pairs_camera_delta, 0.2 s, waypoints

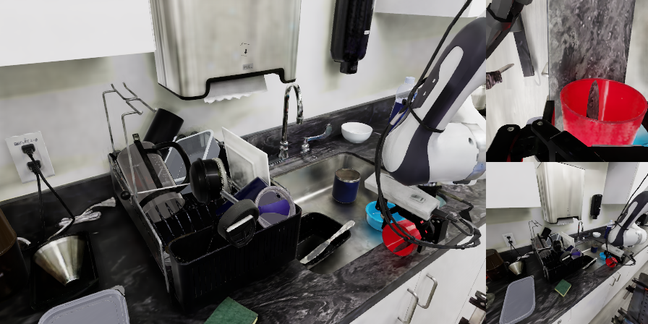R 366 176 739, 2 88 48, -54 -39 74, 85. Camera 690, -1 -88 -48

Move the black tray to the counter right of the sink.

position x=+1 y=-11 z=-7 rotation rx=-0.1 ry=+0.2 rz=+0.2 grip=-1
